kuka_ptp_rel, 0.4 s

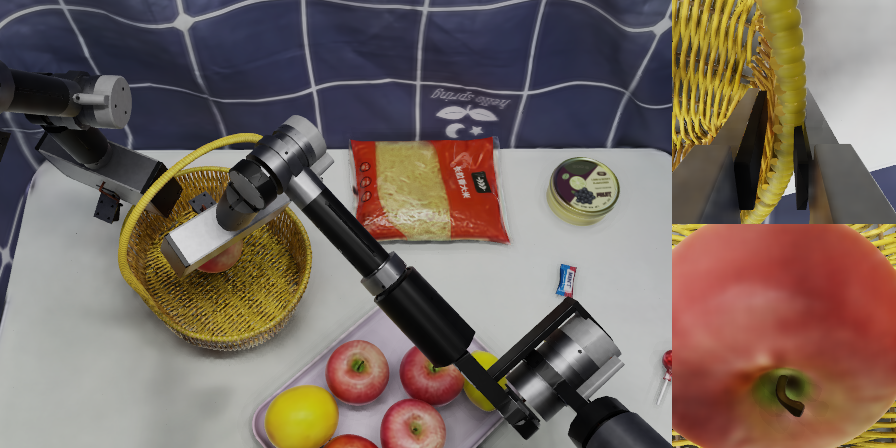R joints 149 -113 -127 -57 24 92 10, 502 150 53, 25 30 -92, 63 -77 -8, 75. L joints 152 -115 87 81 -21 25 -161, 555 246 71, 17 -8 -98, 42 91 0, 9. Camera 74 -16 883, 48 0 -88, 0 -100 0

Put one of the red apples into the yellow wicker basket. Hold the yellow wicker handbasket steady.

R: PTP_REL {A1 0.06, A2 -0.11, A3 -0.13, A4 -0.22, A5 -0.36, A6 -0.15, A7 0.55}
R: GRIP(71.8)
L: GRIP(3.0)
